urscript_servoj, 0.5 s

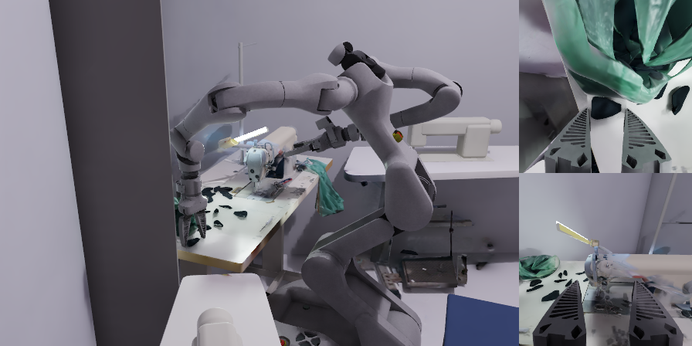R joints -142 3 9 -160 6 1 7, 282 -259 210, 93 1 -37, 2 -100 1, 119. L joints -48 50 129 -87 -124 56 22, 467 293 17, 0 0 -100, -32 -95 0, 80. Camera -327 1667 840, 34 -87 -34, -93 -37 0
servoj([-2.4805, 0.0577, 0.1520, -2.7847, 0.1096, 0.0115, 0.1262]) # right
rq_move(2) # right
servoj([-0.8440, 0.8769, 2.2449, -1.5181, -2.1712, 0.9746, 0.3838]) # left
rq_move(85) # left

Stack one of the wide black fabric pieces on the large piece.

servoj([-0.8425, 0.8764, 2.2434, -1.5113, -2.1735, 0.9729, 0.3867]) # left
rq_move(97) # left
